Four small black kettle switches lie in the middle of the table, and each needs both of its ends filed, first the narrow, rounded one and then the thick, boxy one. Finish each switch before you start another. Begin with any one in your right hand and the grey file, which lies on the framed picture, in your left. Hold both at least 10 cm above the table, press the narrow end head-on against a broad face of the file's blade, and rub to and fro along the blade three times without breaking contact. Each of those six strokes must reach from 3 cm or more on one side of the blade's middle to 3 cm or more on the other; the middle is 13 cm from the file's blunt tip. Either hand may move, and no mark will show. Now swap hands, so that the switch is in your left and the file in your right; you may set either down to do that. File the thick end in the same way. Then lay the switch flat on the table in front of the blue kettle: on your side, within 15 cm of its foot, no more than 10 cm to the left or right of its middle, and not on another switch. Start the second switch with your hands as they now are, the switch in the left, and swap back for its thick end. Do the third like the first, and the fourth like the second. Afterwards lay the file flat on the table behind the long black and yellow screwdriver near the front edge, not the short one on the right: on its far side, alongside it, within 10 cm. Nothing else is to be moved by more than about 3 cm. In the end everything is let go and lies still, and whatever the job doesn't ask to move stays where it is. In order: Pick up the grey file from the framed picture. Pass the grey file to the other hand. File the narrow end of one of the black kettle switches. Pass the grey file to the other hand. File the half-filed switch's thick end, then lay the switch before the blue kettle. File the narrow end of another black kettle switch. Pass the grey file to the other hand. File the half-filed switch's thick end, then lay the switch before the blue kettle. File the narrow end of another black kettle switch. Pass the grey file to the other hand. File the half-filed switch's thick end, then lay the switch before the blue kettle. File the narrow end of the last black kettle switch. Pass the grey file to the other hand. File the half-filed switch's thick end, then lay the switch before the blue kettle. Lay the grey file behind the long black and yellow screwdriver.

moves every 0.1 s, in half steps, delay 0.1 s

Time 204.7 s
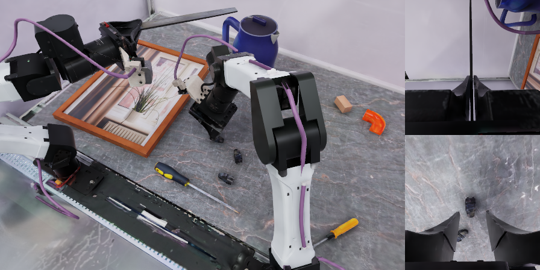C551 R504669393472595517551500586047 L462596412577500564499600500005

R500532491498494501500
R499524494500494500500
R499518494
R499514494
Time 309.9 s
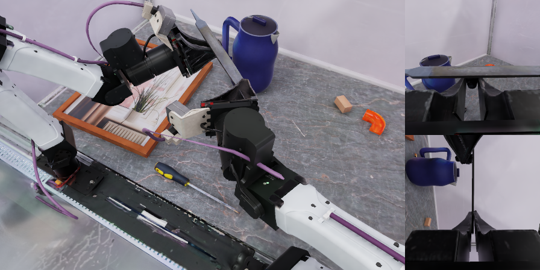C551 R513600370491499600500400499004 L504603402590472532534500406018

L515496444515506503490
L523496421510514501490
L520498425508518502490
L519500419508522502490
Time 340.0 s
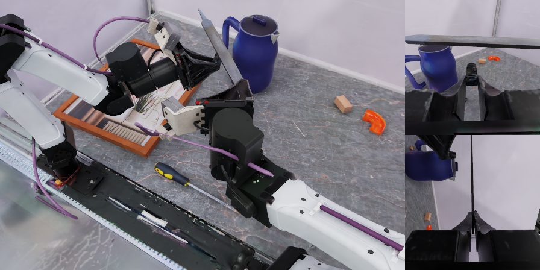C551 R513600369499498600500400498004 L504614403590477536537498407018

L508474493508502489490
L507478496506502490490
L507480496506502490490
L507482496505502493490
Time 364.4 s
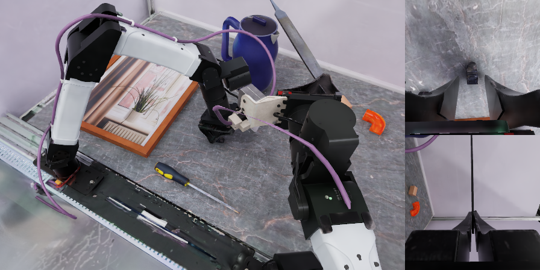C551 R548590361512499599500400499004 L506673390528595483450499413043

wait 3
L500496500
L500476500
L500456500
L497428499501502493514
L498406501501502486514
L488398502503508469510
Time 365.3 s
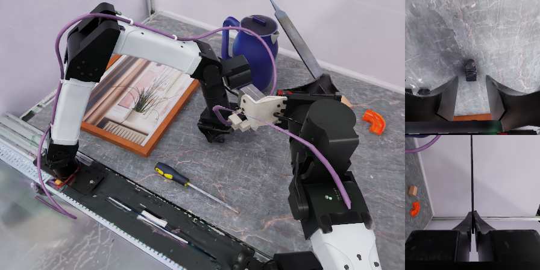C551 R548590361512499599500400499004 L505671389526595482450498414052

L481392503503512455500
L472404504504514445500
L478416505506516440500
L490424506508518436500
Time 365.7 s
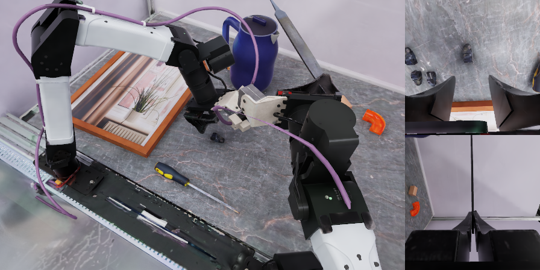C551 R548590361512499599500400499004 L499658390540590483447508415057

L497426504512522434500
L501422506516522434500
L501418506520522432500
L501416506523522435500
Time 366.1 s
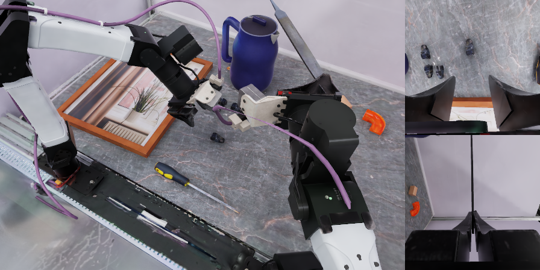C551 R548590361512499599500400499004 L493651391560579484445525420057

L498416505526522435500
R494506506500492500497 L498416505529524436500
R488512511500484500497 L496418505531524437500
R474526523500470500497 L493418504533522440500
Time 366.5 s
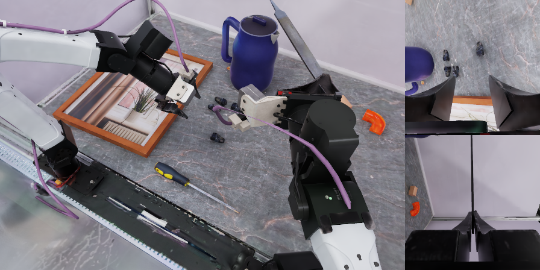C551 R548590362511499599500400499004 L489643392577562486449547428057

R462540535500456500497 L492418502536522441500
R448550542500444500497 L489416501540522444500
R438550546500436500497 L488418502541522445500
R430542543503430501497 L487420501543522446500
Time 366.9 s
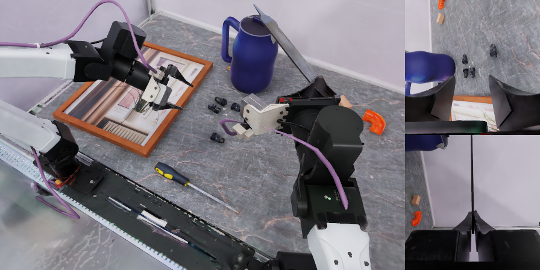C551 R547594365497499600500400499004 L486635393589545488457568440057

R426542543501428502497 L486420499544520448500
R426542539503428501497 L485422497546520451500
R426540536504428503497 L483420498549520452500
R431538529504432503497 L487422501548518455500
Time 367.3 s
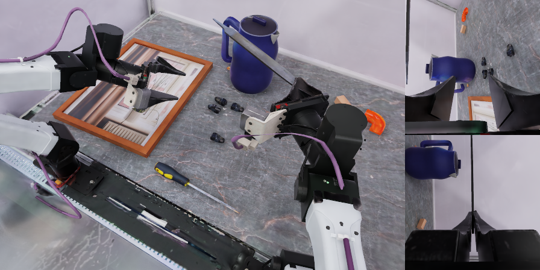C551 R540603373469501595501400501004 L482627395595528489470585457057

R436528521504438503497 L490432499545516461500
R446524514503448501497 L494440494539516467500
R456522506501458502497 L500444496536514471500
R467522502499468503497 L503450498533512473500
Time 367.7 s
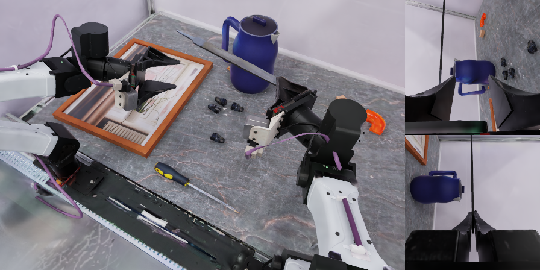C551 R533607378445498583501400499004 L480620396598515487482595475057

R479522503495476503497 L504456500530508476500
R484524504493480504497 L504462500527508478500
R490526503490486506497 L503470501523506483500
R495524503490490506497 L506474503521504484500
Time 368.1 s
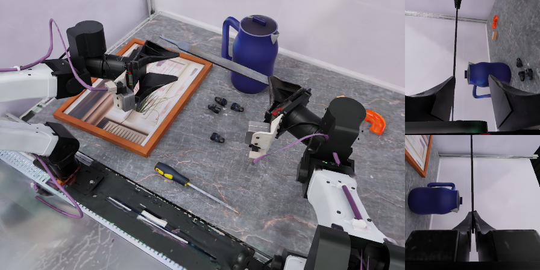C551 R529607378435496576500400495004 L481615396599507485491599488057

R499520503488494507497 L508476502519504485500
R502522503487498505497 L509480504517504486500
R503526505483500507497 L505484502515502490500
R506528506483500507497 L502488499510502492500
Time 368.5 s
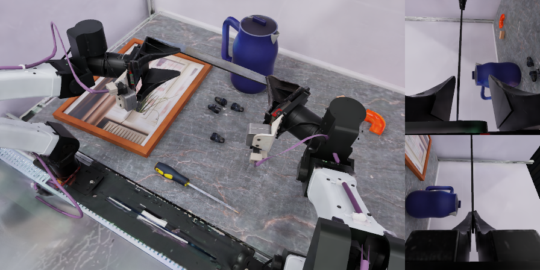C551 R528606378432495574500400493004 L482613397599503484496600495057

R506528506483500507497 L499490498506502494500
R505524504485500506497 L499494498504502495500
R502516503490500503497 L499494498
R500504500 L499496498
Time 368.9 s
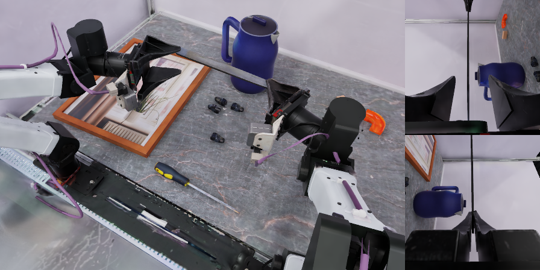C551 R529610379433498574502400499004 L483612397599502483498600498057

hold
R498494501
R500490500
R500490500
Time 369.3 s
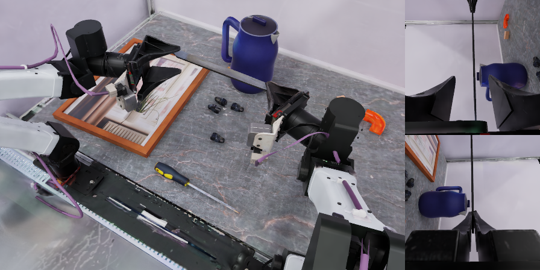C551 R529611379433499574503400502004 L483611397599501483499600500057

R500490500
R500494500
R499494498
R499496498
R499496498
R499496498
R499496498
R499496498
R499496498
R499496498
hold
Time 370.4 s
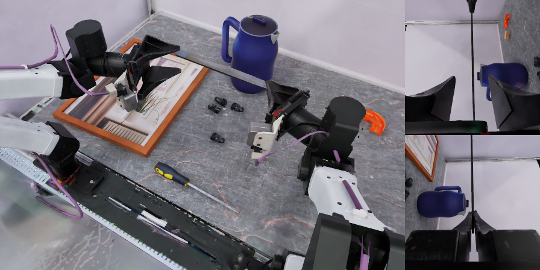C551 R529610379433499574503400501004 L482611397599501483499600500057

hold
hold
hold
hold
hold
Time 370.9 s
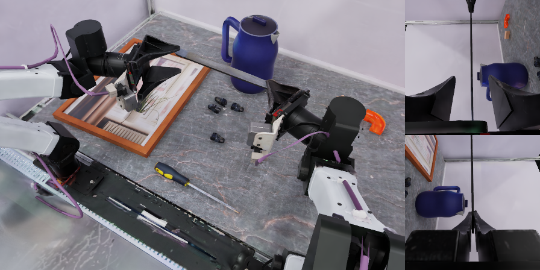C551 R529610379433498574503400500004 L482611397599501483499600500057

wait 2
L507502508
L515500515
L522498522
L523484524
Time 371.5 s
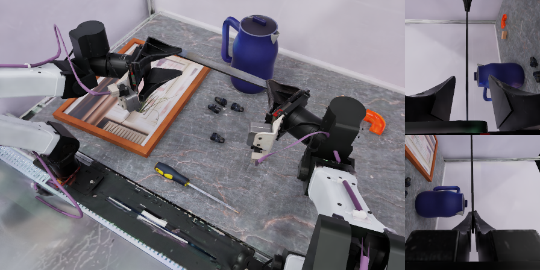C551 R529610379433498574502400500004 L484614398598503483496600497057

L522466522509498491500
L521450521511498487500
L518450520511498487500
L515450515511500487500
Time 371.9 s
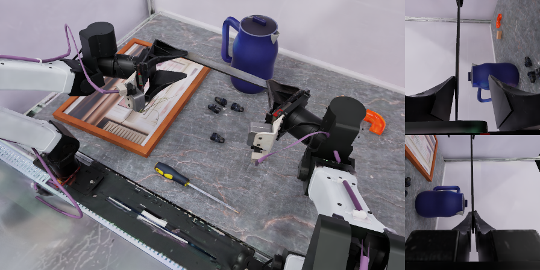C551 R529610379433498574502400500004 L486617400598505483494600494057

L515450515511500487500
L516452516509500488500
L518452515509500488500
L514452513508500489500
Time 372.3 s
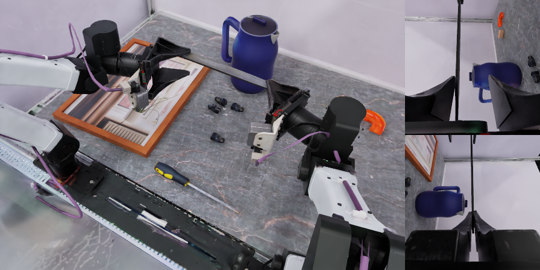C551 R529610379433498574502400500004 L488617402598504483495600495057

L509452509508500489500
L506452506508500489500
L505454504508500489500
L505456504508500489500
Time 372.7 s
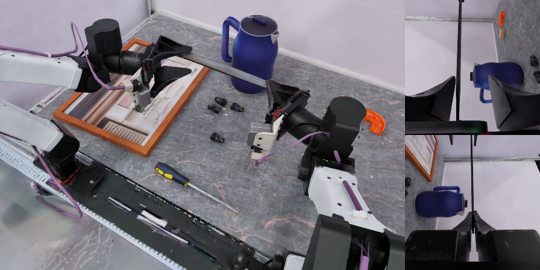C551 R529610379433498574502400500004 L489616403598504483496600496057

L505458504507498492500
L505462504507500492500
L503476501504500495500
L502490499
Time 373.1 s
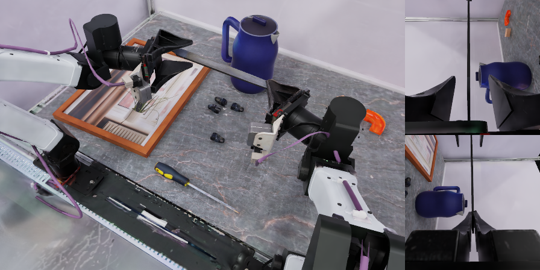C551 R529610379433498574502400500004 L489612404599501483499600499057

hold
hold
L499500498500500500460
L499500498500500500460
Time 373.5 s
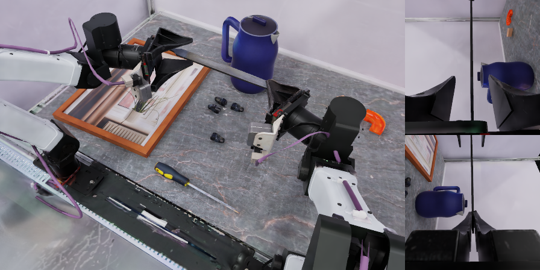C551 R529610379433498574502400500004 L489611404599500483500600499052

L500500500500500500460
L500500500500500500480
L500500500500500500486
L499500498500500500495
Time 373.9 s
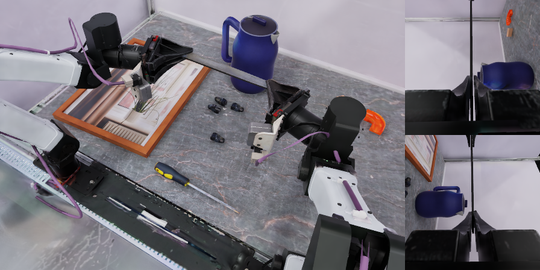C551 R529610379433498574502400500004 L489611404599500483500600499005

L500500500500500500495
L498500501500500500495
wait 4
R501502502498500501540
R501502502498500501540
R501504502498500501538
R499510503495500503507 L500494500
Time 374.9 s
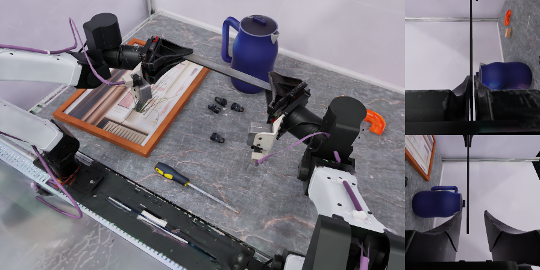C551 R529608378433497574502400498042 L489612404599501483498600498005

R499512503493500504500 L500492500
R501512502493500504500 L500492500
R501512502493500504500 L500492500
R501512502493500504500 L500492500
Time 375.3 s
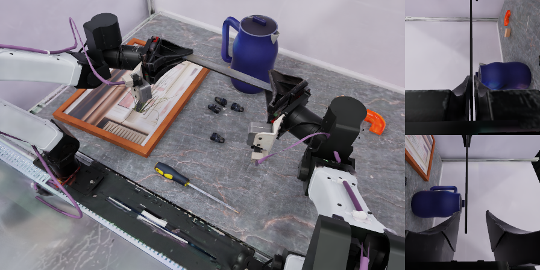C551 R529608378433497574502400497047 L489612404599501483498600498005

R498512497494500501500 L500492504
R500512491 L500492509
R493512463492500502500 L496488525503492496495
R487510436493502504500 L490486540503484496495
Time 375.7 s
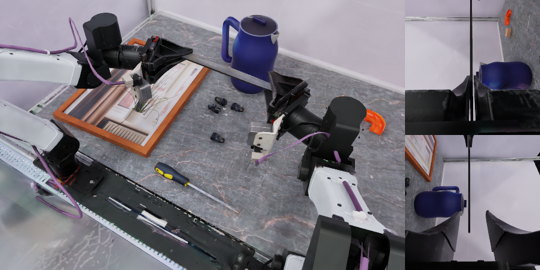C551 R529609378433498574503400500047 L489612404599501483499600498005

R481524442483502510500 L474478535501470497495
R479544466468504516500 L460468527501458497495
R481568503449506524500 L446460518501448497495
R480582522439508527500 L437466514500442500495
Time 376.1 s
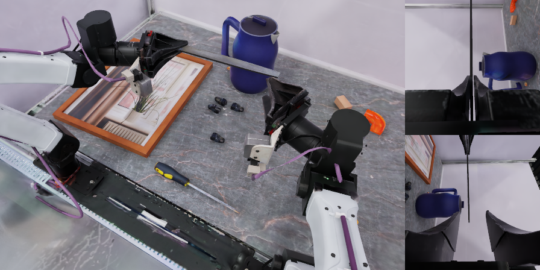C551 R525607370433498574505400501047 L485607409600498496502600500005

R482578530438512528500 L440492515493440504495
R483562532440514524500 L443518525485436510495
R486554533443516520500 L441528533484432513495
R484548529444516519500 L435524536484430513495
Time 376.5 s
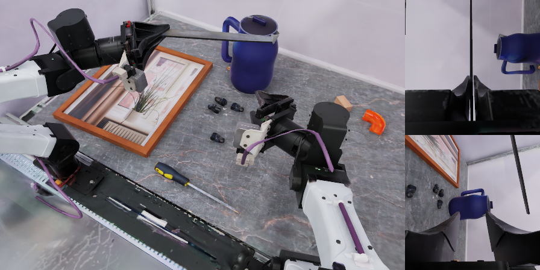C551 R522619374434512574518407531047 L477597407598493520506600504005

R484552529443516518500 L429512537488428511495
R482558529442516516500 L425494537493428508495
R481556527442516511500 L430480534498434505495
R481554527443516509500 L433466532501442502495
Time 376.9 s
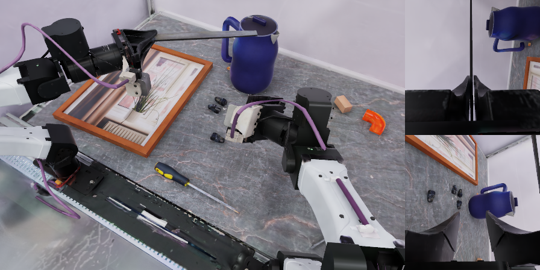C551 R518627378437527572527420554047 L470601408589501545499600499005

R480552525442518507500 L448464529503456498495
R480554525443518504500 L461466524505470497495
R479556523442518502500 L475470516506482494495
R479556521443518500500 L486470508506490494495
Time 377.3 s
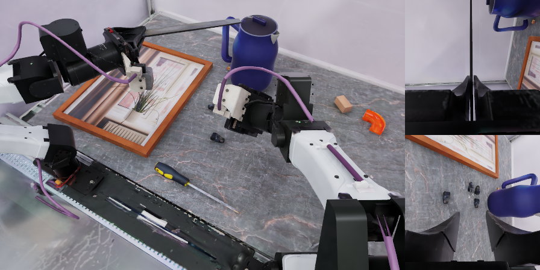C551 R514634383440545566534439572047 L464600411579504561497600498005

R479556521443518497500 L490468503506494494495
R478556519444518494500 L494468501506496494495
R477558517445518492500 L495470498506498494495
R478560514444518490500 L499476498506500494495
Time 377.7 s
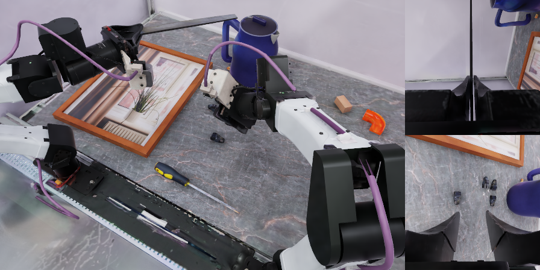C551 R511642387446563556539460583047 L462598412577503564498600498005

R479562512444516485500 L501486497
R482562508445516483500 L502492499
R486562503447514479500 L502492499
R492558493453514481500 L502494499
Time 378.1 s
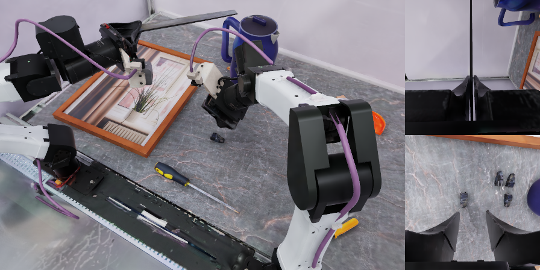C551 R507651392454579541544480588047 L462597412577501564499600500005

R496550489460512481500 L502496499
R500540484467510482500
R501530486473506485500
R499524487479504487500 L502506499
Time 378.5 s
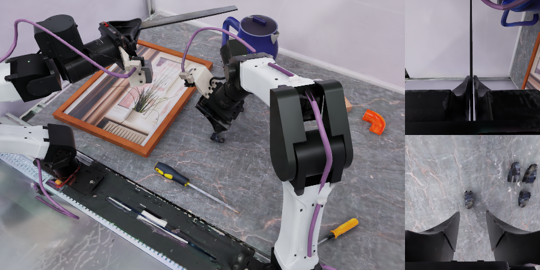C551 R506659392463589528548493587047 L462595412577499564500600501005

R500522488482502487500 L502506499
R499522489483502489500 L502506499
R496518493485500490500 L500506500
R496516493486500492500 L500506500
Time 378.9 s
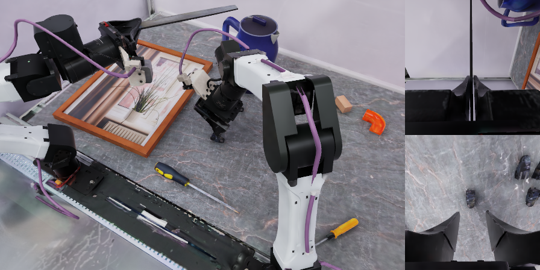C551 R506662392468593521550497587047 L462595412577499564501600501005

R496512493489500492500 L500506500
R496508493493500495500 L500506500
R496504493494498497500 L500506500
R496502493 L500506500
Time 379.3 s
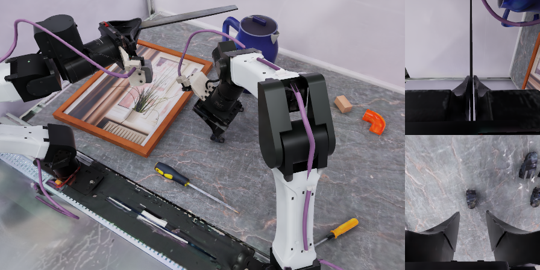C551 R507664392471594518551500586047 L462595412577499564501600501005

R495502496 L500506500
R494502497 L501506502
R495502498 L501506502
R496502497 L501508502
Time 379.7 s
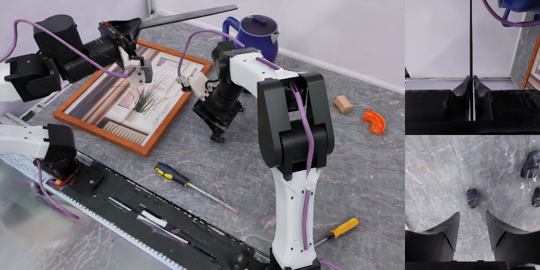C551 R506664391472595516551501586047 L462595412577499564501600501005

L501506502
L501506502
L501508502
L502506499
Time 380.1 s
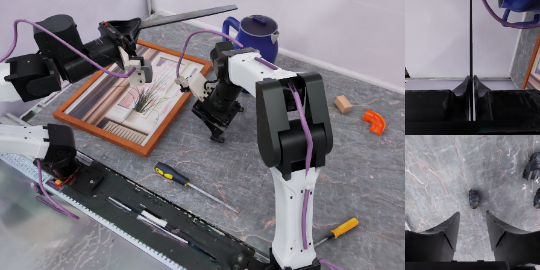C551 R506664391472595515550501586047 L462595412577499564501600501005

L502506499
L502506499
L501506502
L502506499
L500506500
L500506500
L501504502
hold
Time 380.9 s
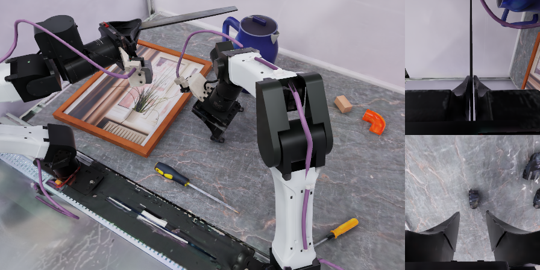C551 R506664391472595515550501587047 L462596412577499564500600501005

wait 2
R497506504
R492512507
R491524509
R490532510
R490532510
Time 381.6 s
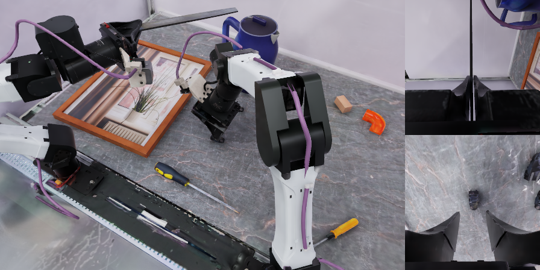C551 R506666391472595515550501587047 L462596412577500564500600500005

R490528508
R493526504
R495530498
R497534495
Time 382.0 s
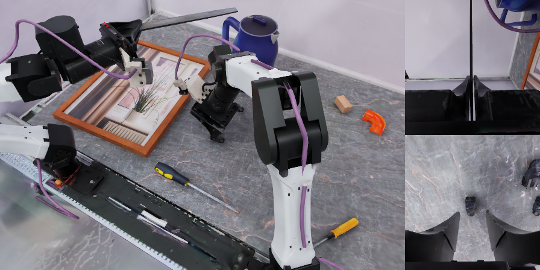C551 R505668393472594516550500587047 L462596412577500564500600500005

R497538490
R499534489
R499528489
R499522489
